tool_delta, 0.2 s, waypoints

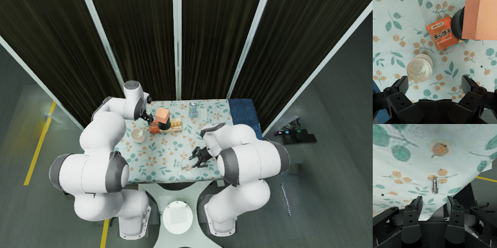R 62 1166 362, -67 71 -23, 33 0 -94, 40. L -246 1025 570, -3 100 -3, 95 2 -31, 85. Camera 1238, 2 88 48, 100 -2 0

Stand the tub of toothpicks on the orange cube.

R500500500500500500501 L462482527498504502501
